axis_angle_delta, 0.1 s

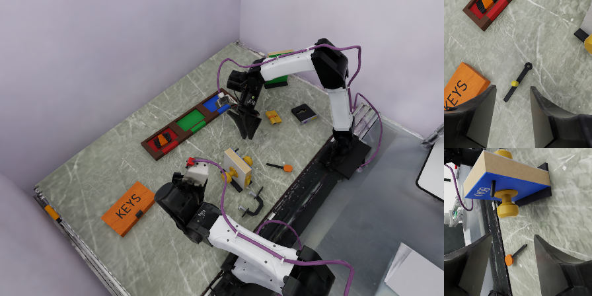R 277 -52 111, -29 86 -42, 58 -20 -79, 57. L 273 251 157, 66 -56 -50, -74 -62 -26, 45. Camera -47 446 939, 36 -41 -84, -75 -67 0

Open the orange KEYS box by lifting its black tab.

right rotation: 0.04 -1.00 0.05 0.1; gripper: 5.6
left position: 2.5 3.3 -1.7; rotation: -0.21 0.23 0.95 14.7; gripper: 4.5
